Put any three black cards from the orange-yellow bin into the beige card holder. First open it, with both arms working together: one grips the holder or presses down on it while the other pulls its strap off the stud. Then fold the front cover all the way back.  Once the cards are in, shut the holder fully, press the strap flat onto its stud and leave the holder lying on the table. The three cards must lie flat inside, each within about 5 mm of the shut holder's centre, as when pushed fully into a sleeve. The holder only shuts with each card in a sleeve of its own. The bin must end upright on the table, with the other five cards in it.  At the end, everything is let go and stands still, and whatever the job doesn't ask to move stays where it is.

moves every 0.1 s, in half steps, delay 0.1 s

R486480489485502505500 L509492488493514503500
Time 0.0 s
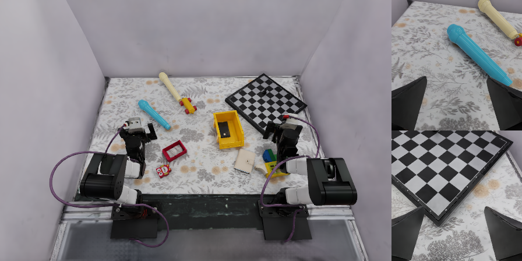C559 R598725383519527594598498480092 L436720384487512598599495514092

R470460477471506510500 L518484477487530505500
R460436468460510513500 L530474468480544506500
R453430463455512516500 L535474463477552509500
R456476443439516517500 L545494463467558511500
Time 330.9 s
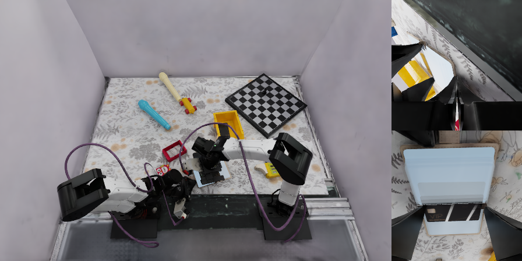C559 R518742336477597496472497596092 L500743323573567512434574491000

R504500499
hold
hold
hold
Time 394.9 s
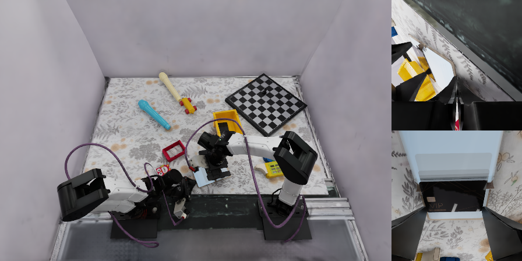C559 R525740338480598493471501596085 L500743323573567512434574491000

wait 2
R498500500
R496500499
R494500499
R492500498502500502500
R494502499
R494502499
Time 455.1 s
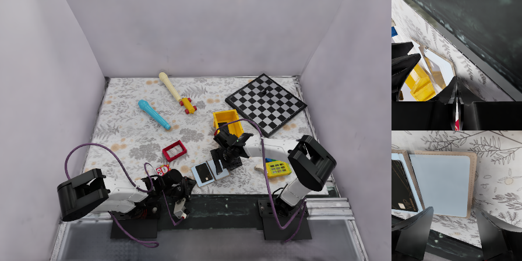C559 R531742338476596513592518534064 L500743323573567512434574491000

R483498484498492502500
R484498482497492503500
R484498482497494503500
R483498484495496505500
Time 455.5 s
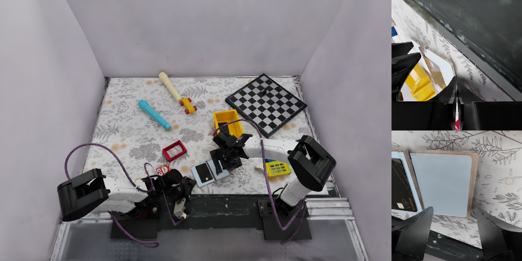C559 R531742338477596514592516537064 L500743323573567512434574491000

R483498484495496505500
R483498484495496505500
R483498484495496505500
R483496484495496505500
R483498484495496505500
R483498484495496505500
R483496484494496507500
R483496484494496507500
R483498484494496507500
R483498484494496507500
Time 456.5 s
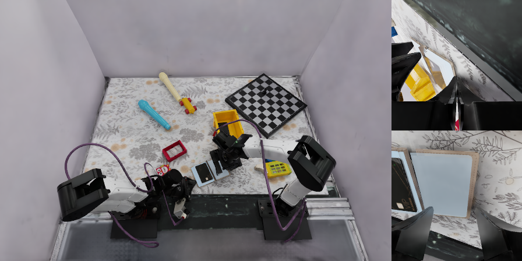C559 R531742338477596515591516537064 L500743323573567512434574491000

R485498484495498505500
R494498492
hold
hold
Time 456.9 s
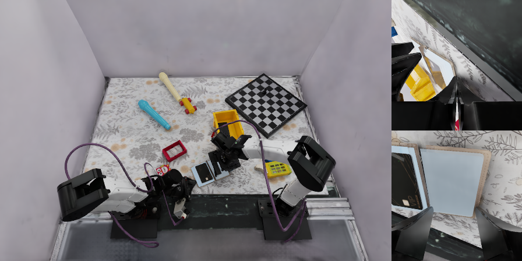C559 R529742336475596513590519539065 L500743323573567512434574491000

hold
R499500496
R497500493498500500500
R496500491
R494500488498496500500
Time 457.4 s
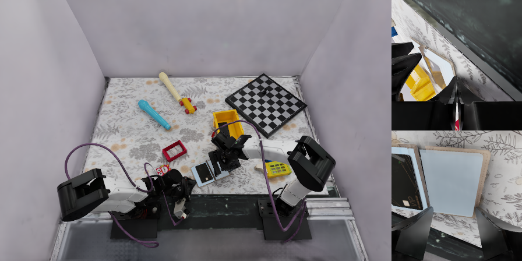C559 R529742336475596513591519538065 L500743323573567512434574491000

R494500488
R493500486498494502500
R493498486496496501500
R493498486496496501500
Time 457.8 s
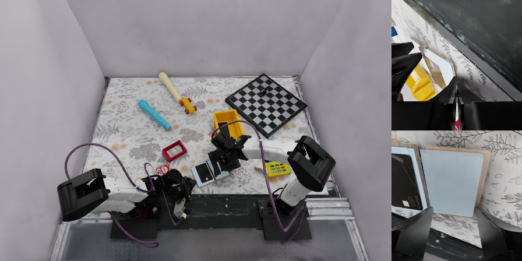C559 R529742336476596514591518538065 L500743323573567512434574491000

R493498486496496501500
R493498486496496501500
R493498486495496503500
R493498486495496503500
R493498486495496503500
R493498486495496503500
R493498486495496503500
R493498486495496503500
R493498486495496503500
R493498486495496503500
R493498486495496503500
R492494488495496503500
R491492488495496503500
R490488490495496503500
R490484491495496503500
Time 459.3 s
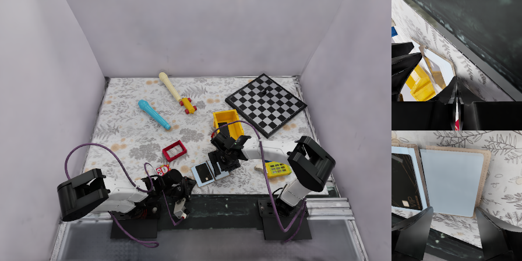C559 R529742336476596514591517539065 L500743323573567512434574491000

R487484493495496503500
R485484501
R484484507501498506500
R481484510503498507500
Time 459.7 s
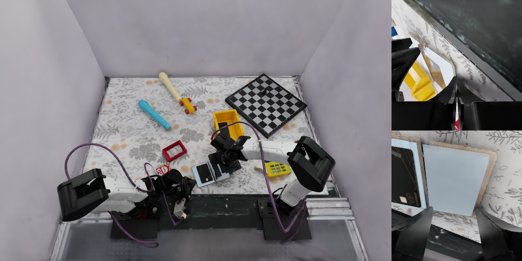C559 R530742334478597510590517539065 L500743323573567512434574491000

R481484512505498507500
R481484512505498507500
R483484512505500507500
R483486512505500507500
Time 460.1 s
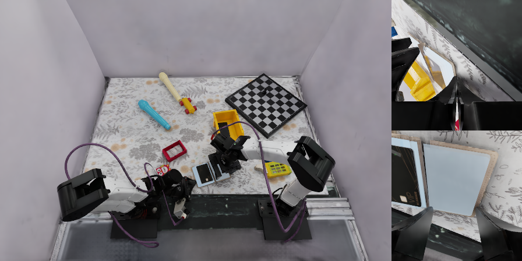C559 R530741333478597510590517539065 L500743323573567512434574491000

R483488512505500507500
R483490512505500507500
R483492512505500507500
R485492511505500507500
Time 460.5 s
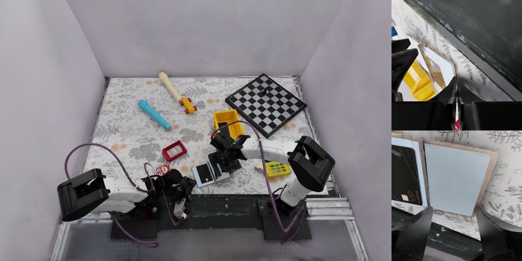C559 R530741334478597509590517539066 L500743323573567512434574491000

R485494511505500507500
R485494511505500507500
R485494511505500507500
R485494511505500507500
R486494509505498507500
R486494509505498507500
R486494509505498507500
R486496509503500507500
R486496507503500507500
R486494507503500507500
R488496508503498507500
R486496507503498507500
R488496508503498507500
R487496505503498507500
R488496506503498507500
R489496504503500507500
R489496504503500507500
R489496504
R489496504
R489496504
R489496504
R489496504
R489496504
R489496504
R485492503500502508500
R481488502497504512500
R477480501494506519500
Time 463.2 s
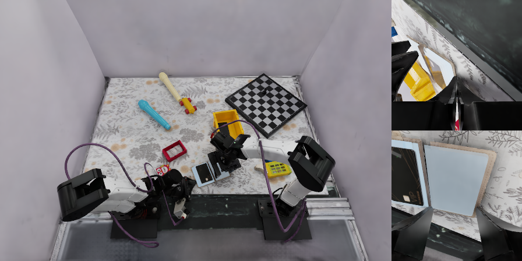C559 R529740335477597511590517539066 L500743323573567512434574491000

R474474498489506528500
R473468492483506539500
R473462484479506547500
R473462475475504554500
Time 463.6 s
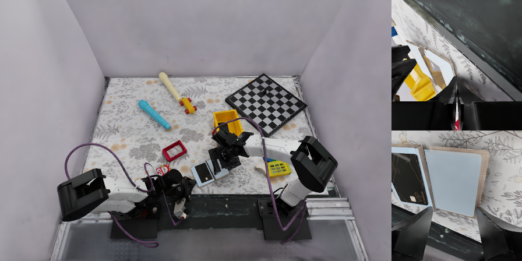C559 R528737338470595511590525535066 L500743323573567512434574491000

R475468468473500557500
R492478461468500550500
R520494459465504537500
R533512462470506516500
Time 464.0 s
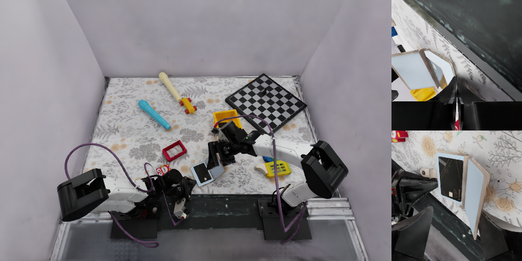C559 R518727338437578504574558534065 L500743323573567512434574491000

R535524463475504500500
R537532465480504489500
R543540467483504484500
R548546468484506480500
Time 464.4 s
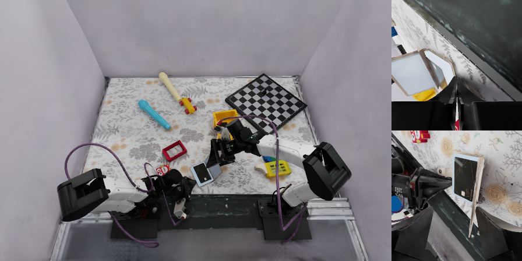C559 R517723338427569500565569531065 L500743323573567512434574491000

R550548468485506478500
R548546470485506478500
R538534478488506481500
R529522488491506484500
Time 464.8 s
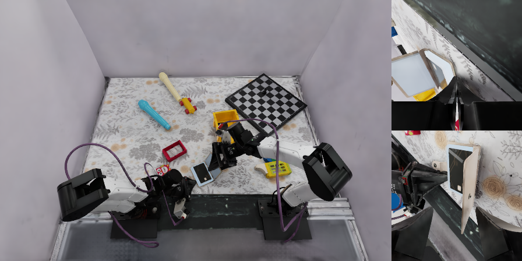C559 R520727335429571498567568529065 L500743323573567512434574491000

R520516492494504488500
R513510495496502491500
R507506495
R502502498
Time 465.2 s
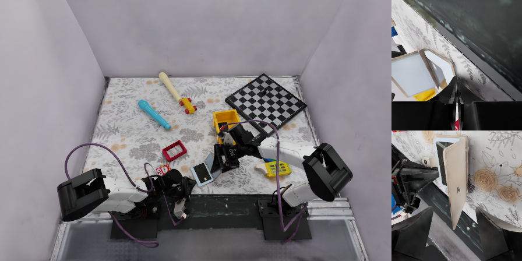C559 R523729333434575497572565525065 L500743323573567512434574491000

hold
hold
R495498503
R495498503
